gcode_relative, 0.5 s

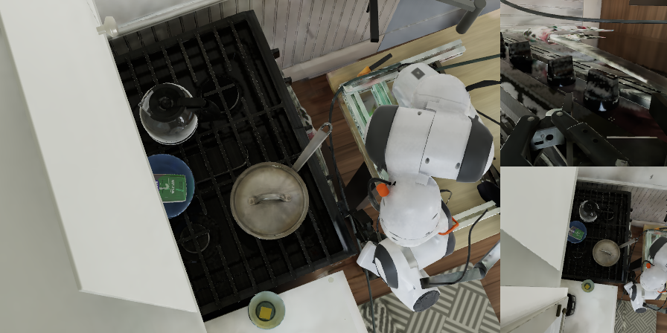R 201 126 -16, 7 -70 -71, -5 71 -71, 78. Camera 559 264 1640, -9 -23 -97, -93 37 0

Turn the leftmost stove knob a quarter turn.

M2
